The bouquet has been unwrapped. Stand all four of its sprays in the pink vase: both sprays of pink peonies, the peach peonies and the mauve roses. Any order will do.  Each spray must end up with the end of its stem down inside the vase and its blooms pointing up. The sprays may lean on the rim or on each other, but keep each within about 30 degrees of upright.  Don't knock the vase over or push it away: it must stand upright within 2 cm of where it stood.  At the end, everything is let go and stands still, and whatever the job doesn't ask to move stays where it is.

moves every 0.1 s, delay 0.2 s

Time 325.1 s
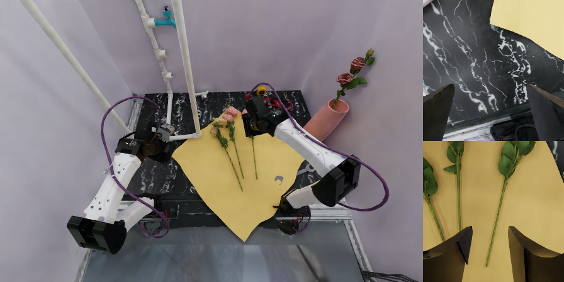C560 R544670362498582558598491517043 L438676336507587548589516458087

R470512497489497501500
R471513497488497501500
R465514499487497501500
R470512497489497501500
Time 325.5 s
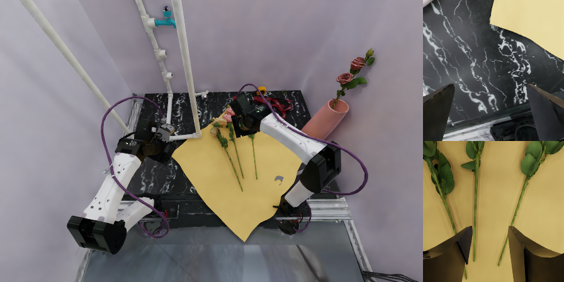C560 R534675363497587549597491522043 L438676336507587548589516458087

R471516495487497501500
R473517495487497501500
R470517499486496501500
R474516497488496501500
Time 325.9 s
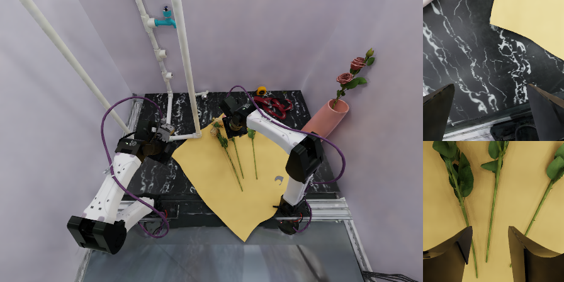C560 R524682364496592540596493526043 L438676336507587548589516458087

R481517495488496500500
R488513495490497500500
R489510497491498501500
R491509497492498501500
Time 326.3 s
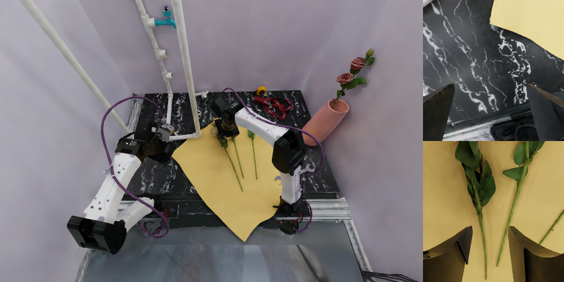C560 R516690365495595530595496530043 L438676336507587548589516458087

R493507496492497500500
R494504497493497500500
R495502497494498500500
R496502497494498500500
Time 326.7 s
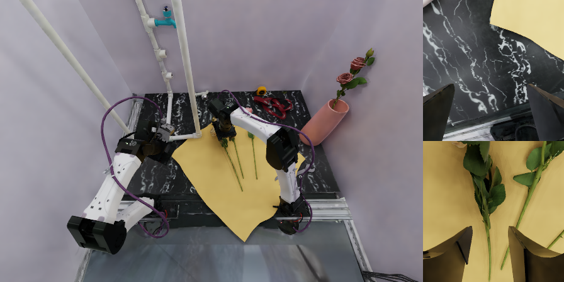C560 R514694365495597525595497531043 L438676336507587548589516458087

R497502496494497500500
R497502497495497500500
R498500496495497500500
R500497496496498500500
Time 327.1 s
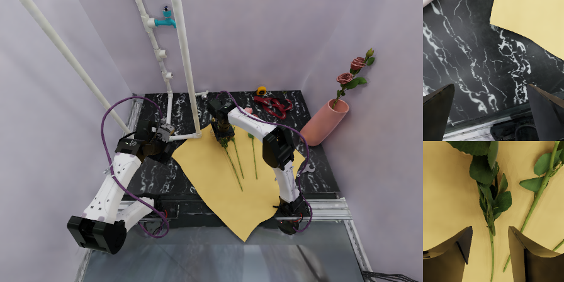C560 R512697366494598521595499532043 L438676336507587548589516458087

R500495497497498500500
R501494496497498500500
R501494497497498500500
R501494497497498500500
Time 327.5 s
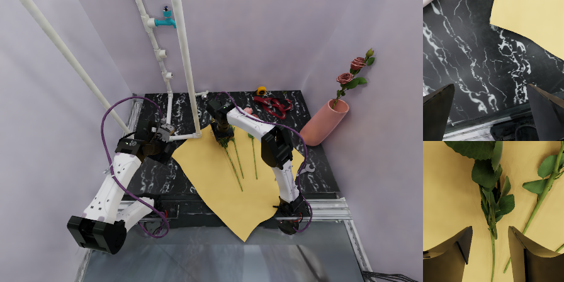C560 R511699365494598520595499533043 L438676336507587548589516458087

R501495497
R502498497
R502500497
hold
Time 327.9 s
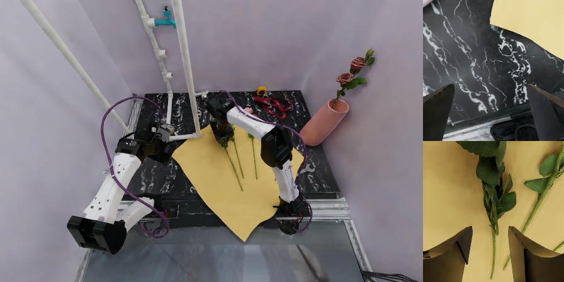C560 R511697365493598518594500534043 L438676336507587548589516458087

hold
hold
hold
R499509503
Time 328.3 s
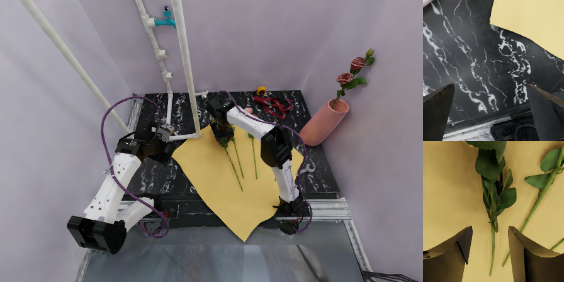C560 R511697364494599516594500535043 L438676336507587548589516458087

R498516505
R498521506
R499520504
R501521503
R501519502
R501519503
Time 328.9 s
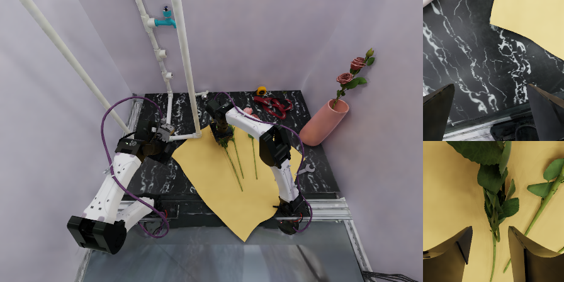C560 R510700365494598517594500535043 L438676336507587548589516458087

R502519503
R502519502
R503518502
R503518502
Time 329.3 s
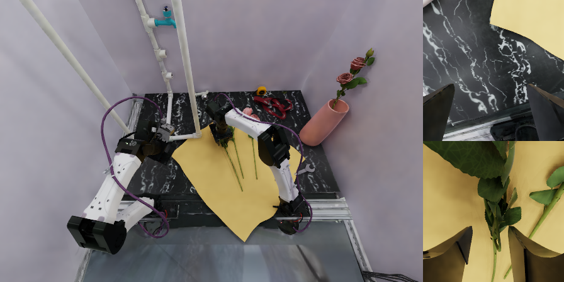C560 R510703366493598517594500535043 L438676336507587548589516458087

R503515502
R504513501
R504510501
R505509500
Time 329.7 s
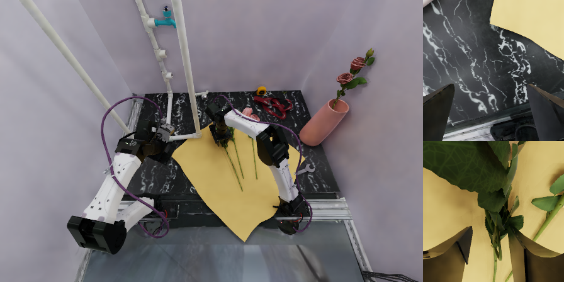C560 R509706366493598517594500535043 L438676336507587548589516458087

R505509500
R505508500
R504507500
R503503501
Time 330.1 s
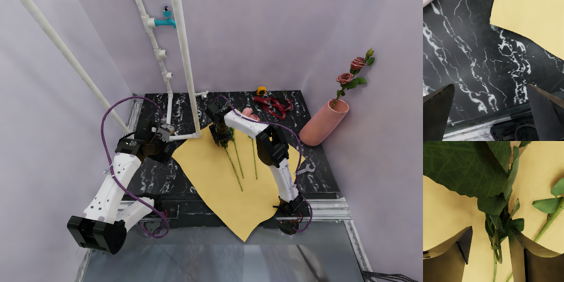C560 R510707366493598517594500535043 L438676336507587548589516458087

R502501502
hold
hold
hold
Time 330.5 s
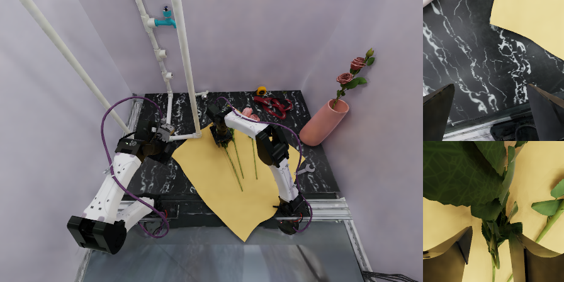C560 R510708366494598517594500535043 L438676336507587548589516458087

hold
R500499500500501500460
R500499500500501500460
R500499500500500500471
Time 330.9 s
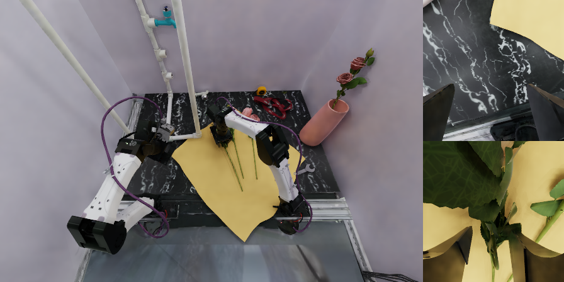C560 R511708366494598517594500535037 L438676336507587548589516458087

R500499500500500500493
R500499500500500500493
R500499500500500500493
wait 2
R500496500
R500493500501501500493
R501479500
R503465500503501500493
R508442499507502500493
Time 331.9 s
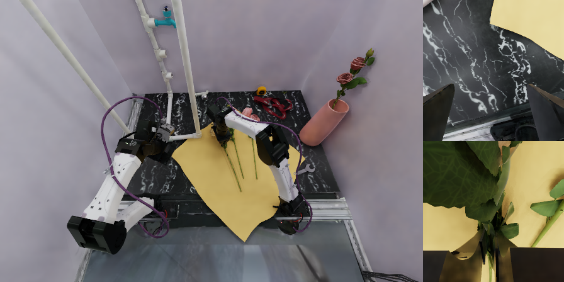C560 R511708366494598517594500535008 L438676336507587548589516458087

R512423500512503501493
R511429501512503502493
R515420502517505502493
R520420501520506502493
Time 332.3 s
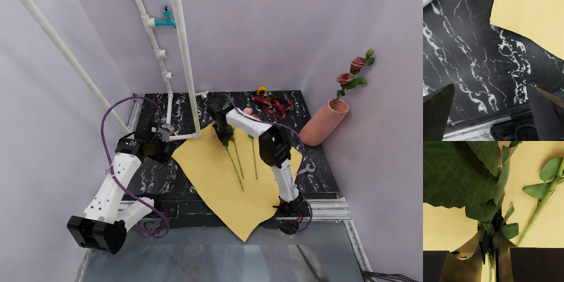C560 R513700365496598518594498534008 L438676336507587548589516458087

R529419499522507500493
R534414498525508500493
R539416495525508499493
R543423494524509498494
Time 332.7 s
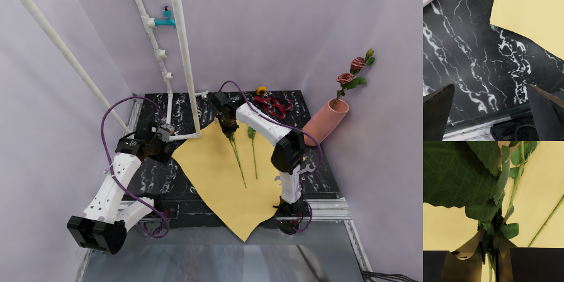C560 R517678366493594534595496530008 L438676336507587548589516458087

R546429494523509497494
R549432494523510497494
R552432495523510497494
R555431496524510497494
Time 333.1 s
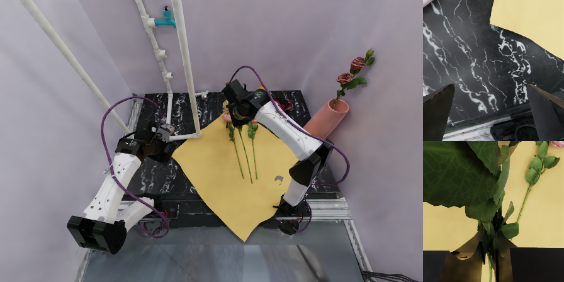C560 R527655364494583555597491523008 L438676336507587548589516458087

R556432496524509497494
R556431496524508497494
R557431496525508497494
R557429496526508497494
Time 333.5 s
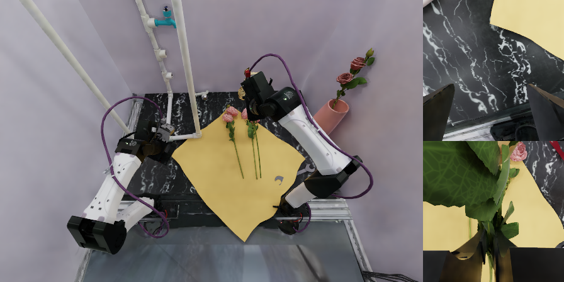C560 R542637362499570571598488513008 L438676336507587548589516458087

R557427497527508498494
R556425499528508499494
R556423500529507500494
R538439502524505500494
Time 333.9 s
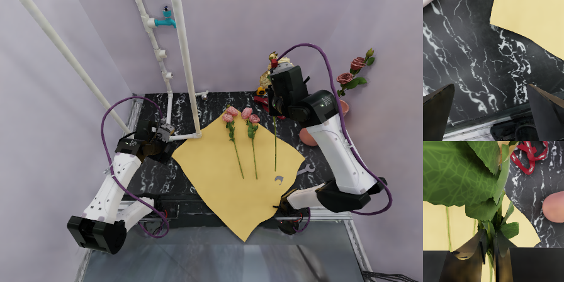C560 R559621360506556582599484504008 L438676336507587548589516458087

R537438501524503500494
R537437501525502501494
R548431502527503501494
R554425500530503501494
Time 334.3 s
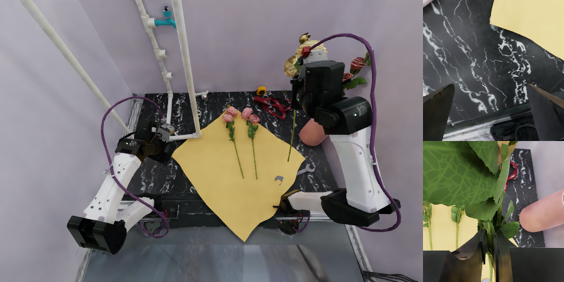C560 R572609359513542590598482494008 L438676336507587548589516458087

R550421498532500500494
R548422501533498499494
R546424505533497498494
R538431510530495496494
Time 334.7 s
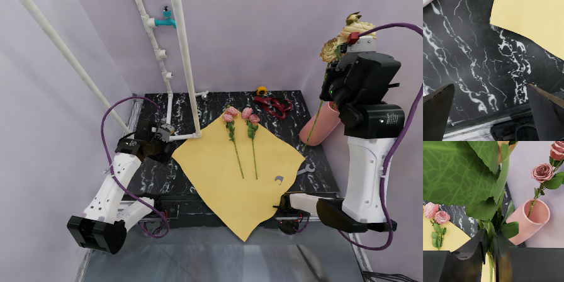C560 R596595360525525593596486477008 L438676336507587548589516458087

R529438513528493495494
R523445517525492495494
R513455515521492496494
R516462518516493496494
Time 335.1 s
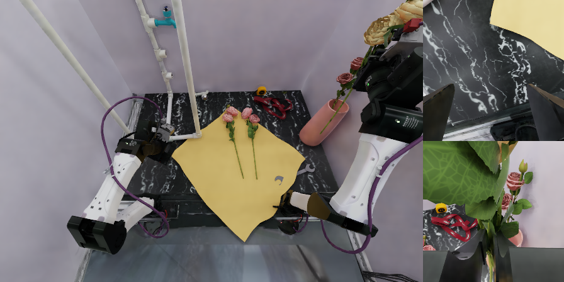C560 R614582361531505595595492469008 L438676336507587548589516458087

R519466521512494497494
R526468523510495497494
R521468519510496497494
R512470517510496496494
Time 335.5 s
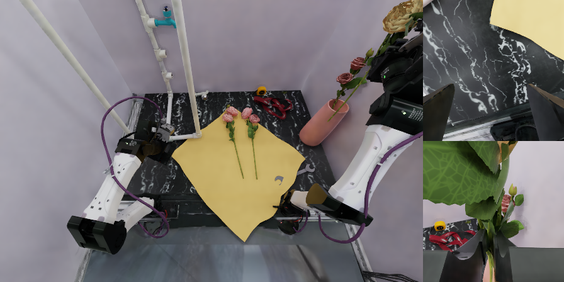C560 R621577365529496596595494471008 L438676336507587548589516458087

R504470514510496495494
R502468513511496495494
R503470512510497495494
R503474511509498496494
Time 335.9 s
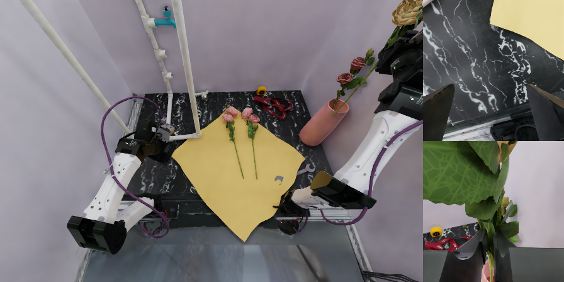C560 R630576373528496596596496472008 L438676336507587548589516458087

R503474508509499496494
R502475506509499496494
R501474505509499495494
R501474505509499495494
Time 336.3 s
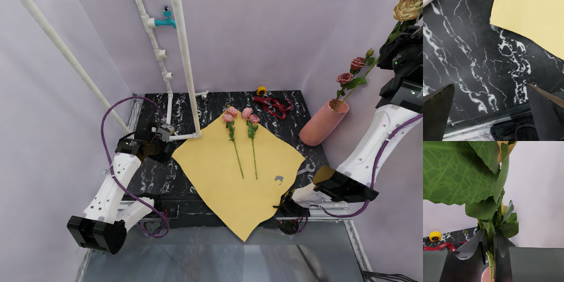C560 R632576377527494596596496473008 L438676336507587548589516458087

R501474505509499495494
R500474503508499496494
R498475501508499496494
R497475498508499496494
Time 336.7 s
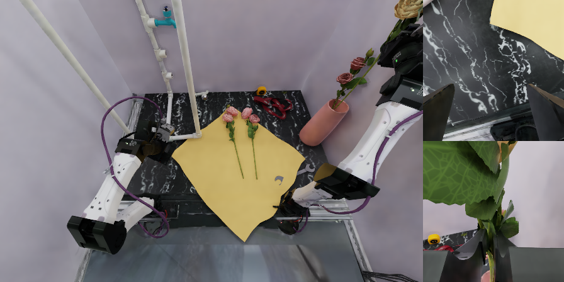C560 R634575379527494596596496473008 L438676336507587548589516458087

R496478497507499496494
R496478497507499496494
R496478497507499496494
R496479497507499497494
